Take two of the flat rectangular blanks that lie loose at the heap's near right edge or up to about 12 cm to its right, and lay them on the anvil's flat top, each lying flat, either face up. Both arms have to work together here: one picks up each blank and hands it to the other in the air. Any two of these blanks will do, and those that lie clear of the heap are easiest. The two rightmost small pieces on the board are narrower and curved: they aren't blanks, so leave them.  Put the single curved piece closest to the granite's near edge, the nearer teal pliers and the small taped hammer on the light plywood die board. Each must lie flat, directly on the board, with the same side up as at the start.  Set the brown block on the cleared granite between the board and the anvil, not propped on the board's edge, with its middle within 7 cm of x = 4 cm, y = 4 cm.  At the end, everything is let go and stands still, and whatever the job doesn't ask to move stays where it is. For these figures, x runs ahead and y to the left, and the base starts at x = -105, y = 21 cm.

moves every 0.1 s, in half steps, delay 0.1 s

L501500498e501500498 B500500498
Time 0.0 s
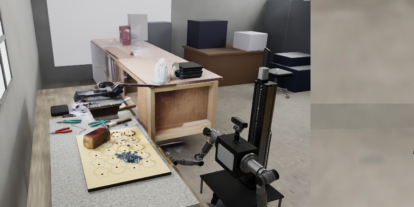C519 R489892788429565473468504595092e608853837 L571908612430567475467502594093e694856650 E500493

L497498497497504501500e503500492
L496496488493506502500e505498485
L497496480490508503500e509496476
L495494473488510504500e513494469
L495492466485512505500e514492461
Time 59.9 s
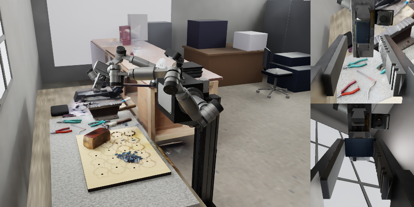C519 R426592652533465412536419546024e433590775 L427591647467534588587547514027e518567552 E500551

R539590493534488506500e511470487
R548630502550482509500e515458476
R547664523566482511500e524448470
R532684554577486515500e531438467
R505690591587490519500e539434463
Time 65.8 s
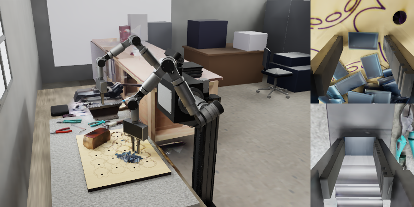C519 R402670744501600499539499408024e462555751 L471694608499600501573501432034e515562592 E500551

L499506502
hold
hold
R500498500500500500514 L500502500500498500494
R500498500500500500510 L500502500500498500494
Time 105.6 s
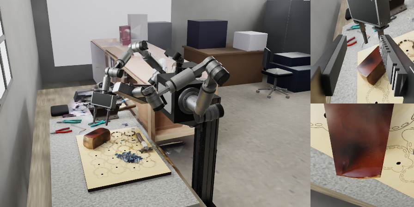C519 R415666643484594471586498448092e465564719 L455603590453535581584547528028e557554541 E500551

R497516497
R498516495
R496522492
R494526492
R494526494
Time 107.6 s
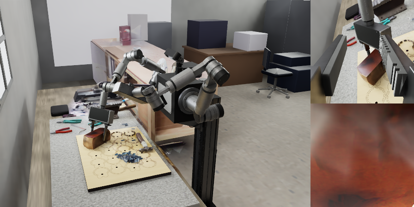C519 R411687637484594471586498448092e458576710 L455603590453535581584547528028e557554541 E500551

hold
hold
R500500500500500500460
R500500500500500500460
R500500500500500500460
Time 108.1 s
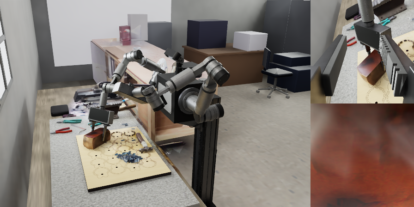C519 R411688637484594471586498448078e458577709 L455603590453535581584547528028e557554541 E500551

R500500500500500500460
R500500500500500500460
R500500500500500500460
R500488500
R500476500
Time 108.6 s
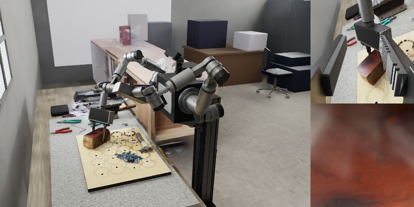C519 R411688637484594471586498448074e458577709 L455603590453535581584547528028e557554541 E500551

R500472500
R499476497
R499490497
hold
hold
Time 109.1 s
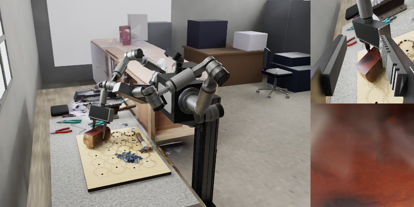C519 R412684638485595472585498448074e459575711 L455603590453535581584547528028e557554541 E500551

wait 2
R502498507e503494503
R504498529502500501490e511480510
R506498560503504499490e519466518
R506496589503510497490e528454527
R506492613503514497490e537448533
R503486628503520499490e546444538
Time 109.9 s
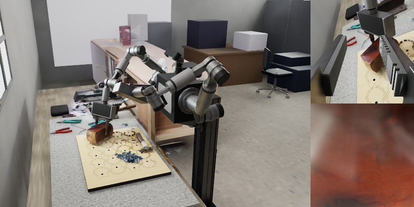C519 R414684653486596474583498445074e464567715 L455603590453535581584547529028e557554541 E500551

R500480636500528500490e552446540
R499476638497532501490e553450541
R500476630497532503490e554456539
R502478613496530505490e547466534
R503480586496524505490e539474527
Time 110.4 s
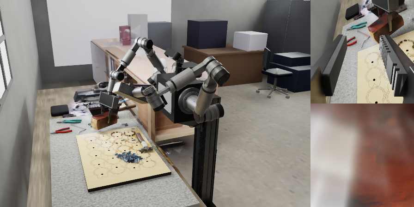C519 R415680689479595479566498425074e476555725 L455603590453535581584547529028e557554541 E500551

R501486549497514503490e524486515
R500494517499506502490e509494505
hold
hold
hold
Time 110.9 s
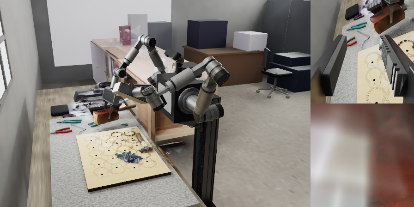C519 R415677699475595480559499419074e481551728 L455603590453535581584547528028e556554541 E500551

hold
R500512500
R500524500
R500528500
R500528500
R502522501
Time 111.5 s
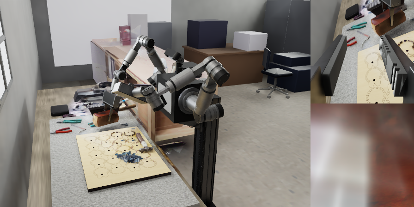C519 R415681698475595480559498419074e479553727 L455603590453535581584547528028e556554541 E500551

R502522501
R500526500
R500528500
R500528500
R502524501
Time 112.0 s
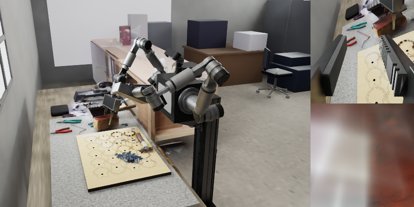C519 R415688698475595480558498419074e474556724 L455603590453535581584547528028e556554541 E500551

R502518501
R500516500
R500508500
hold
R502502501500500500514
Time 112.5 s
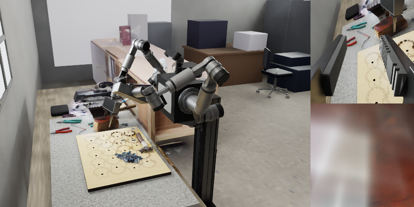C519 R415692698474595480558498419074e471558723 L455603590453535581584547528028e556554541 E500551

R502502501500500500514
R503488503500500500510
R508478507
R509474505
R509474505
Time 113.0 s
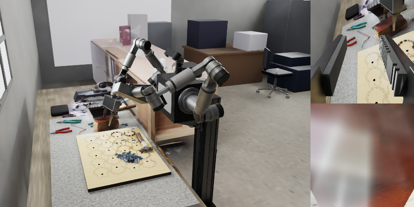C519 R415689699473594479558499419087e474556724 L455603590453535581584547528028e556554541 E500551

R505482504
R507484505
R509478505
R509474505
R509474505
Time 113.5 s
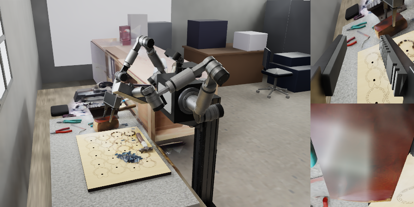C519 R416683700473594479558499419087e479553727 L455603590453535581584547528028e556554541 E500551

R505482504
R503490503500500500479
R504492501500500500479
R504496501500500500488
hold
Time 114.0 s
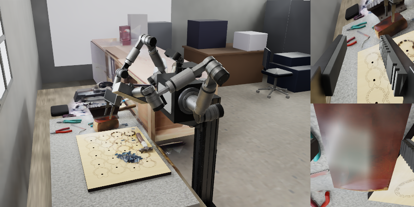C519 R417679701473594479558499419069e483551729 L455603590453535581584547528028e556554541 E500551

hold
hold
hold
R499500497501500498500e493500502
R492498493503498492500e482504502
R481496489506496489500e470510500
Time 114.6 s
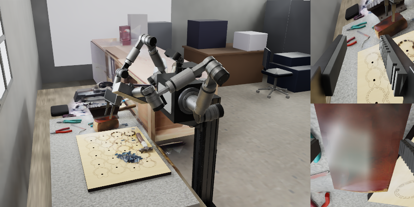C519 R418679701475595480559499419067e481551730 L455603590453535581584547528028e556554541 E500551

R471496492509496486500e458514498
R461492501512496485500e449520499
R453488513516500485500e447522500
R448484528520502486500e445526499
R445482540521504488500e448528498
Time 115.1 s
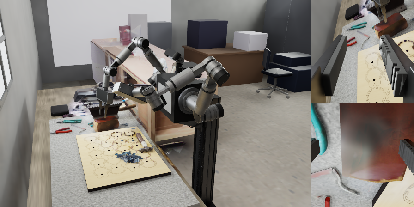C519 R407676701488599490561500421067e470556729 L455603590453535581584547528028e556554541 E500551

R449480548522506491500e453528500
R457480550522506493500e460524500
R466482541517506495500e470520500
R480490525509506499500e483512500
R492498510e494504500
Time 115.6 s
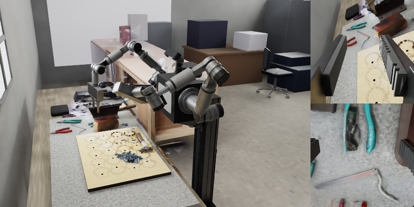C519 R395670712494599508557510418067e459562729 L455603590453535581584547528028e556554541 E500551

hold
hold
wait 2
R500512500
R499524502
R499526502
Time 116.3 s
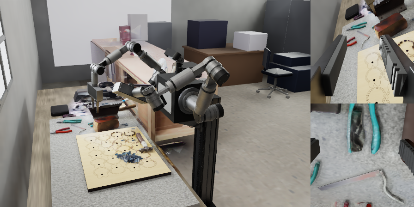C519 R395671713494599509556511418067e458562729 L455603590453535581584547528028e556554541 E500551

R497526501
R497528501
R499526502
R499524502
R499526502
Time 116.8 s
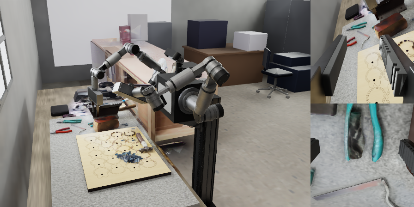C519 R394679713494599509556511418067e456565728 L455603590453535581584547528028e556554541 E500551

R499528504
R499526502
R499526502500498500500
R497526501
R497526501
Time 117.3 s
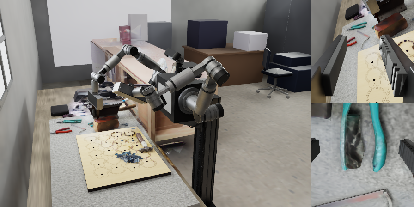C519 R394686714494599509556511418067e453567727 L455603590453535581584547528028e556554541 E500551

R499526502
R499526502
R499528502
R499528502
R499524502
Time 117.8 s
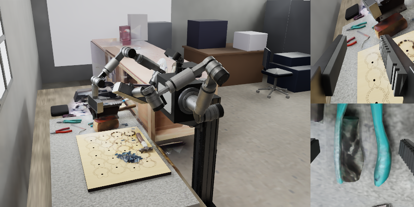C519 R394694715494599509556511418067e450571726 L455603590453535581584547528028e556554541 E500551

R499520504
R499520502
R500512500
hold
R500500500500500500460
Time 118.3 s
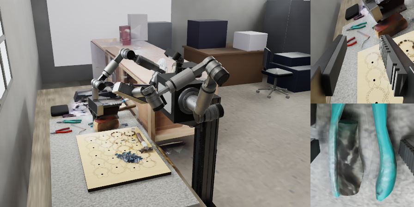C519 R394698715494599509556511418067e449573725 L455603590453535581584547528028e556554541 E500551

R500500500500500500460
R497500503500500500460
R495498509502500501460
R499498502500500500460
R500500500500500500460
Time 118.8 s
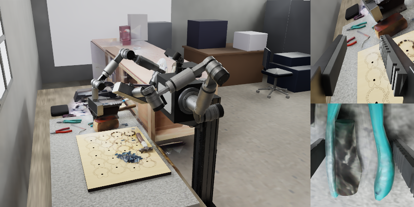C519 R393698715494599509556511418053e449573725 L455603590453535581584547528028e556554541 E500551

R501488498
R503476497
R503472497
R501472496
R501472496
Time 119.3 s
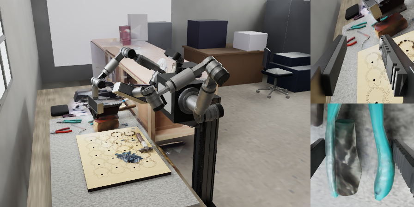C519 R394694715494599510556511418053e450571726 L455603590453535581584547528028e556554541 E500551

R501472496
R501476496
R501476496
R501474496
R501472496
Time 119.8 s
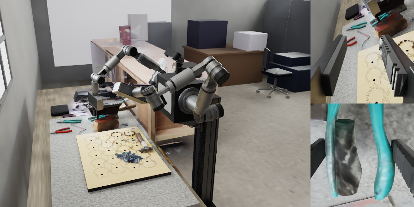C519 R394687714494599510556511418053e453568727 L455603590453535581584547528028e556554541 E500551

R503472497
R503472497
R501472496
R501476496
R501476496
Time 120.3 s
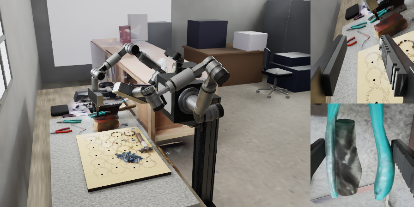C519 R395679714494599510556511418053e456565728 L455603590453535581584547528028e556554541 E500551

R501472496
R501472496
R501472496
R503472497
R501472496
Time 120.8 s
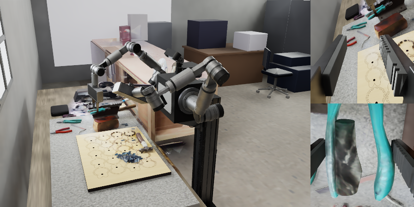C519 R396672713494599510556511418053e458563729 L455603590453535581584547528028e556554541 E500551

R501476496
R501488498
hold
hold
hold
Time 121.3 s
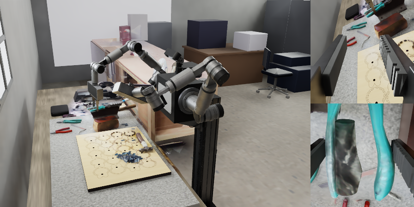C519 R396669712494599510556511418053e460562729 L455603590453535581584547528028e556554541 E500551

R502500488500494500490e499502497
R505504457501474498490e497508486
R510510419503448497490e492518474
R520514384505430498490e492526463
R531514360503420497490e495532456
R542514347501412498490e496536452
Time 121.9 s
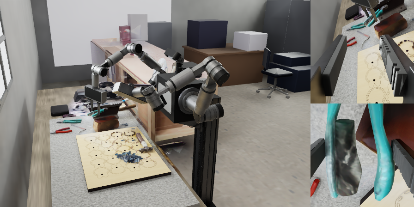C519 R399670691492599508586511450053e459566723 L455603590453535581584547528028e556554541 E500551

R554514343498412499490e499538451
R560510349498416499490e500540451
R563506365498426499490e502538454
R559504387496440499490e503534463
R547502417496454499490e503524473
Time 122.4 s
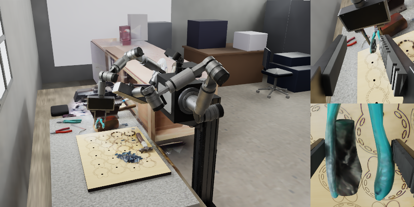C519 R413672655489599500597510520053e459575711 L455603590453535581584547528028e556554541 E500551

R529502453498474499490e503514484
R510500484498492499490e501502496
hold
hold
hold
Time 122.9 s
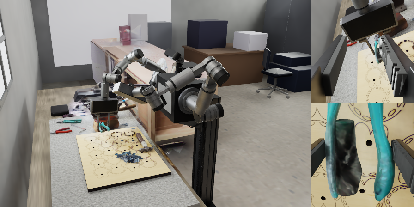C519 R420673643491600496591510541053e459579707 L455603590453535581584547528028e556554541 E500551

hold
R500512500
R498524499
R498528499
R498528499
R498526499
R500526500
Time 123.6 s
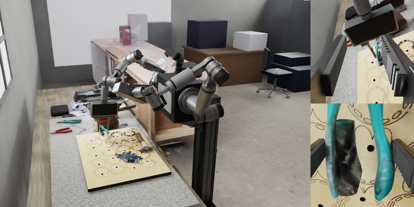C519 R419679643491599495590510542053e458581707 L455603590453535581584547528028e556554541 E500551

R500518500
R498518499
R498524499
R500528500
R498528499
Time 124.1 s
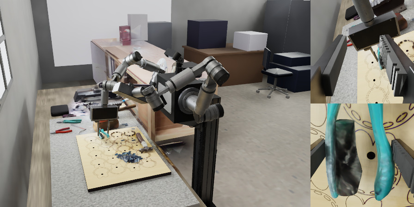C519 R419685643491599495590510541053e456583706 L455603590453535581584547528028e556554541 E500551

R498528499
R498528499
R500518500
R500512500
R500514500
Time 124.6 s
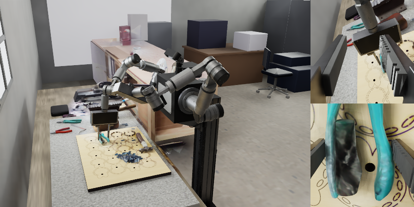C519 R419692643491600496590510541053e455586705 L455603590453535581584547528028e556554541 E500551

R499508502e490508505
R500502500e492504506
R500500500500500500514
R500500500500500500514
R502488501500500500510
